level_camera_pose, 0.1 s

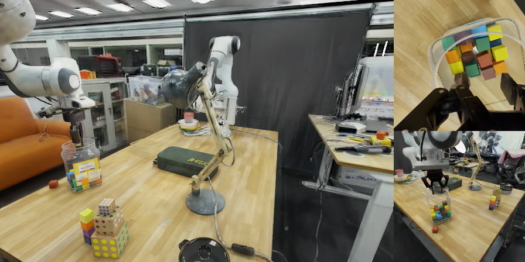R -482 316 751, 0 100 -1, -41 1 91, 44. Camera 490, 1 30 95, 100 -2 0
R380579438500600499459501591044

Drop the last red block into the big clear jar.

R380577437500600499458501591044
